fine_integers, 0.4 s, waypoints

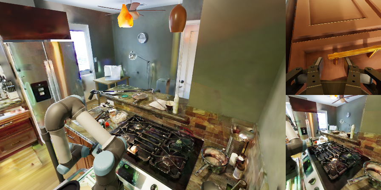R 181 476 87, 66 15 -73, 0 98 20, 40. Camera -321 -493 1070, 75 53 -39, 57 -82 0
18093,47590,8729,867,24068,2415,4048

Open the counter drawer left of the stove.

17099,47646,8668,888,24164,2393,4043
